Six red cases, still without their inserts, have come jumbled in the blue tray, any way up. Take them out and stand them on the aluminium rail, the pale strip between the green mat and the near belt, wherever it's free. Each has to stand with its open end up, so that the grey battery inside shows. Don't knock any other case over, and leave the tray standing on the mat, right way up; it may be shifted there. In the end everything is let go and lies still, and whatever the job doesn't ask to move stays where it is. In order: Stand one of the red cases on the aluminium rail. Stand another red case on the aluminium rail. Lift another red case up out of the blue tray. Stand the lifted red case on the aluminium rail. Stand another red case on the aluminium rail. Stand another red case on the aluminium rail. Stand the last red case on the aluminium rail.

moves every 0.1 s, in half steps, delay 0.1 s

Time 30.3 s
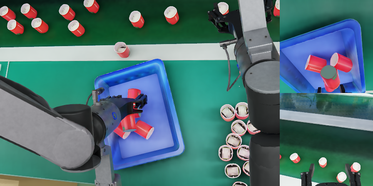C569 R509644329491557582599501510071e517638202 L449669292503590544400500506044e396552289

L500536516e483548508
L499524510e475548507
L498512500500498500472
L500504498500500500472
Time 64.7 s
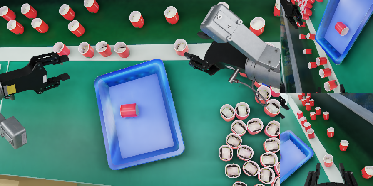C569 R487657315429550549557500582044e570589220 L415658308566563542457577453043e323570236

L531494476540560534500
L531494476540560530500
L531496476539562528500
L533496474541564525500
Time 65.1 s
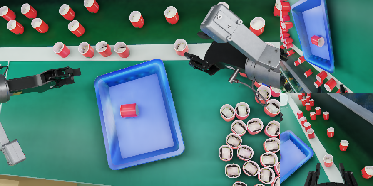C569 R487657315429550549557500582044e570589220 L420658303566568532428569501043e324570239

L531496474541564525500
L533500472539564522500
L535498472541566519500e511510525
L535502470540566517500e511512525
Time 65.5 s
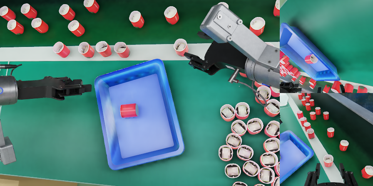C569 R487657315429550549557500582044e570589220 L426659297566572522431546555043e326569245

L538502465538566514500
L540504461538566512500
L540504461538568512500
L542508463533562508500
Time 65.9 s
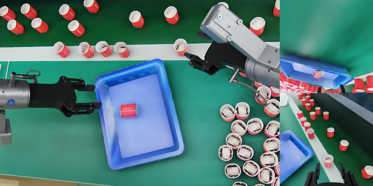C569 R487657315429550549557500582044e570589220 L433660290565575511464518592043e329571251

L545510469531554504500
L534516480516532502500
L523516491504512500500
L510512499
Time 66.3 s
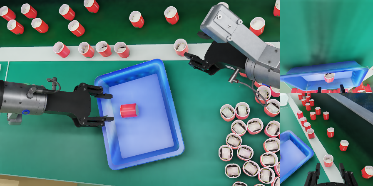C569 R487657315429550549557500582044e570589220 L440663285565576504493501600043e333571259

L504504500
hold
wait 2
L510512503
L518524502
